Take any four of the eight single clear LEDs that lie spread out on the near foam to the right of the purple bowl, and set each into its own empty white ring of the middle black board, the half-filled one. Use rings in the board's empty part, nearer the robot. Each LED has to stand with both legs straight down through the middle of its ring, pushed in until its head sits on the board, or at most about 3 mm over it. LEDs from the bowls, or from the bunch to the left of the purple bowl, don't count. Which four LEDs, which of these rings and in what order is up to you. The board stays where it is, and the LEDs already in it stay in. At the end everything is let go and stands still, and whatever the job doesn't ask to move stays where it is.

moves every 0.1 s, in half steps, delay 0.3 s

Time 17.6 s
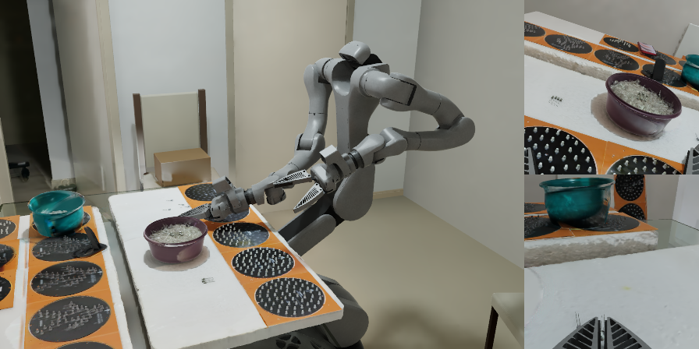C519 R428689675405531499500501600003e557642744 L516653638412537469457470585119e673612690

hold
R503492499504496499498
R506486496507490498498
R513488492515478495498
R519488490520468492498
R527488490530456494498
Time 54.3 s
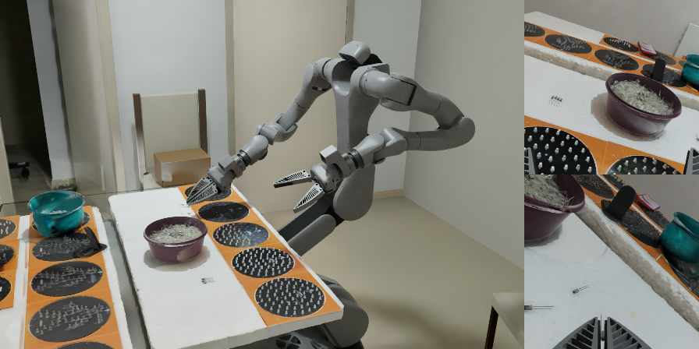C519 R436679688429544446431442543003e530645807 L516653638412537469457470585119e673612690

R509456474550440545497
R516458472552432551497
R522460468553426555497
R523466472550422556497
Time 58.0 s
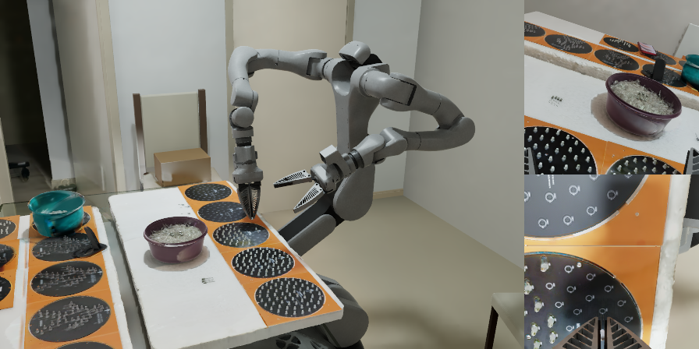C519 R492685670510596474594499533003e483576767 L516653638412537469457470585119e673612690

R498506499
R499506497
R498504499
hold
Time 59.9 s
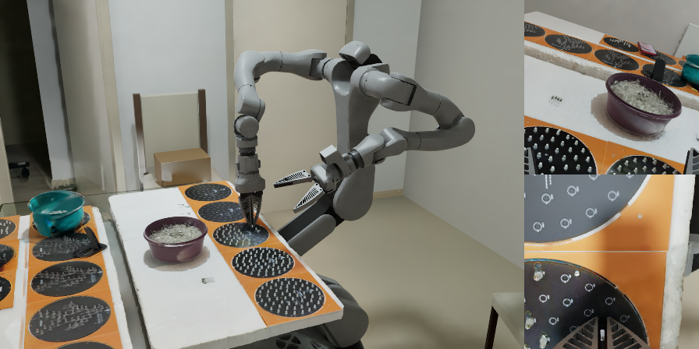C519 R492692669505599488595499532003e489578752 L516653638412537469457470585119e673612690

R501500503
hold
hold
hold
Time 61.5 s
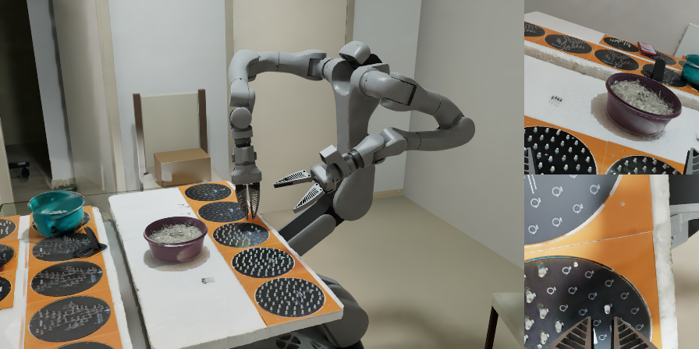C519 R490684668511596474599492510015e485580765 L516653638412537469457470585119e673612690

R436484511458588445500
R438486507460586441500
R439492510460586439500
R442498509460584439500e577584594
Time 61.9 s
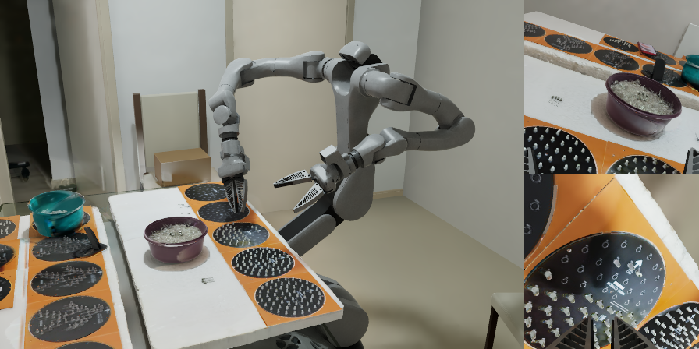C519 R479677667514578439582456462015e485593796 L516653638412537469457470585119e673612690

R444500508459582436500e580582573
R455516512458580434500
R454516509457580436500
R453514507455578437500
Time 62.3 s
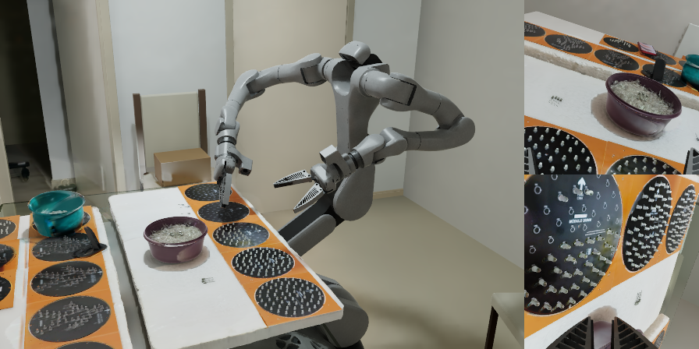C519 R467671666498551414526417450015e497607816 L516653638412537469457470585119e673612690

R456516503452578438500
R460522500450576439500
R465528498447574441500e584618430
R465534498446574444500e605624404
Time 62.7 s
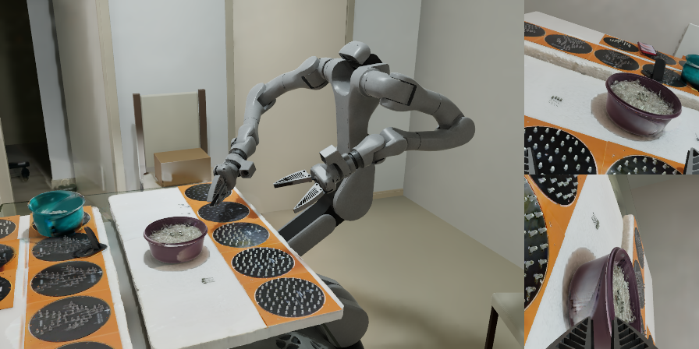C519 R455670667465528411464408485015e510622821 L516653638412537469457470585119e673612690

R471550498444574444500
R461556497441574445500
R453554496439574446500
R453558496443564452500
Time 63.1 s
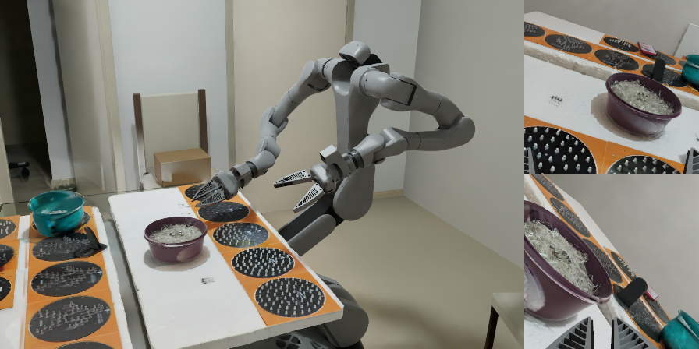C519 R442671668428516432441434547015e525642806 L516653638412537469457470585119e673612690

R453558496447556458500e582496338
R460550498462542469500e560484373
R485546488474526478500
R492528493485514488500
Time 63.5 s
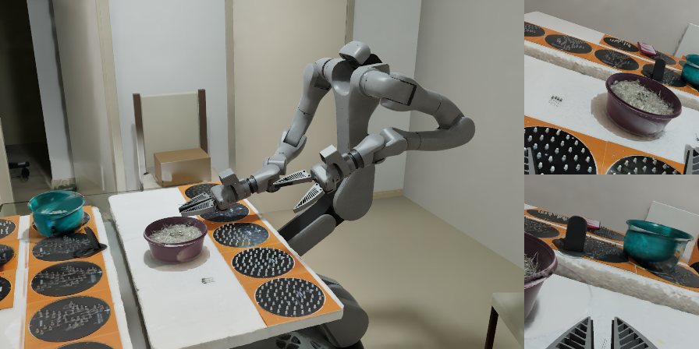C519 R429681670409523467462480590015e544653777 L516653638412537469457470585119e673612690

R492516497491508495500
R494506498e514494479
R496500499e514496486
R506504494
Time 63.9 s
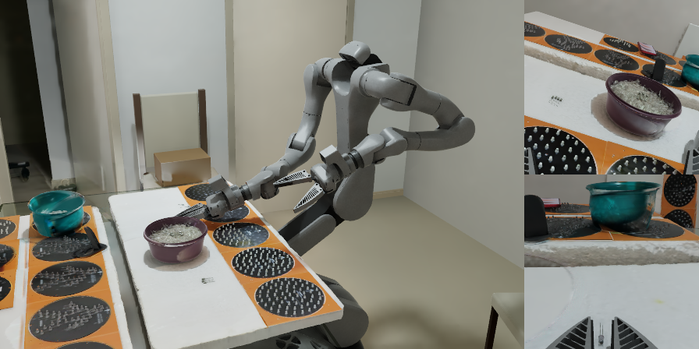C519 R425689670407531479477500597015e551650760 L516653638412537469457470585119e673612690

R503504497
hold
hold
hold
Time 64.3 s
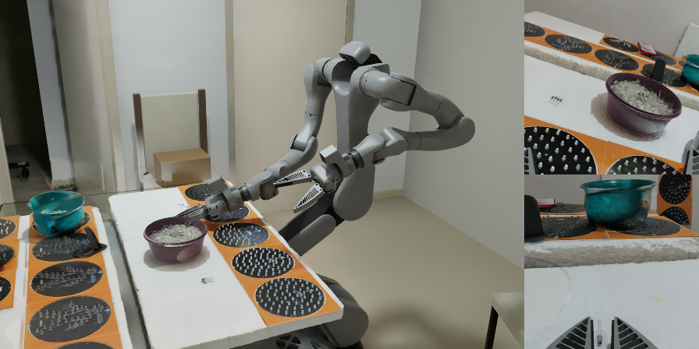C519 R424689670407531480479501598015e552649757 L516653638412537469457470585119e673612690

hold
R495504496
R490508492
R488506493
R491502497
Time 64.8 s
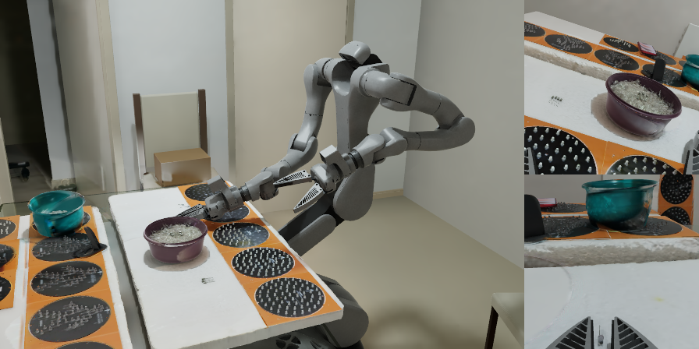C519 R424690670407531479479501598015e552649757 L516653638412537469457470585119e673612690

R494504498e507494488
R496504499e509494486
R506508496
R503506499
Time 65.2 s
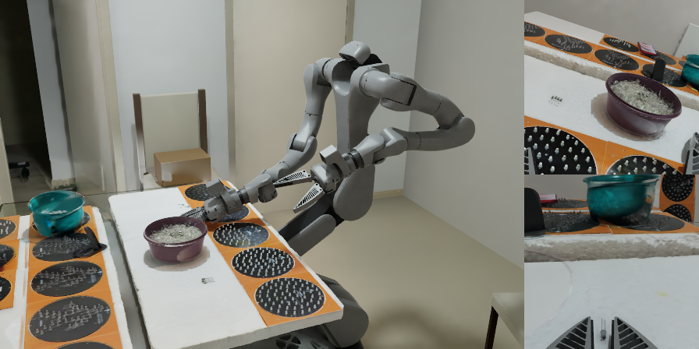C519 R423691669407531479479501598015e551648756 L516653638412537469457470585119e673612690

hold
hold
hold
hold
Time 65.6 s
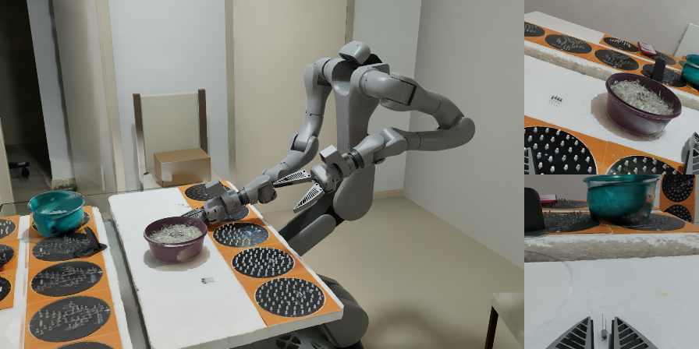C519 R423692669407531479479501598015e552648754 L516653638412537469457470585119e673612690

R497496501
R497492501
R497494501
R497500503
R497504503
R497506501
R498504499
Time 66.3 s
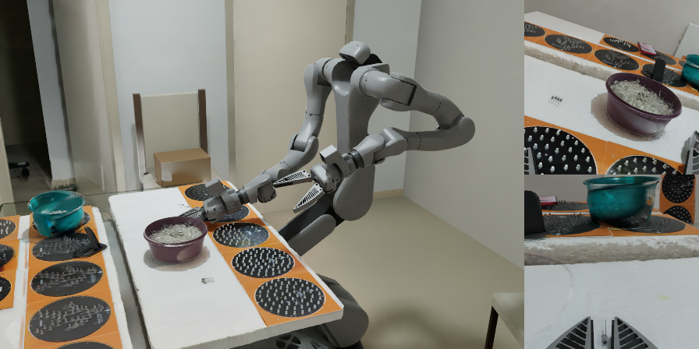C519 R423691669407531479478501598015e552648754 L516653638412537469457470585119e673612690

R498502499
R500502500500500500486
R500502500500500500486
hold
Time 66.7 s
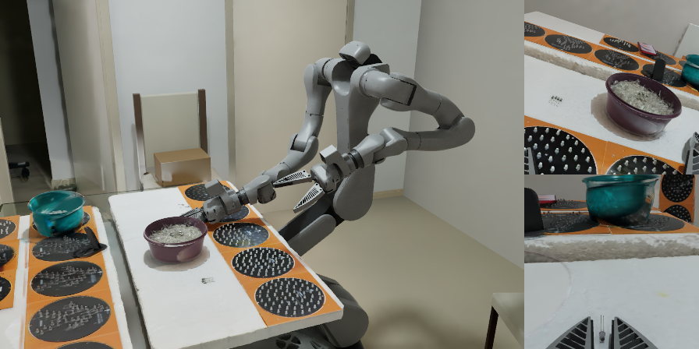C519 R422692669407531479479501598015e552648754 L516653638412537469457470585119e673612690

hold
hold
R501492498
R501484498
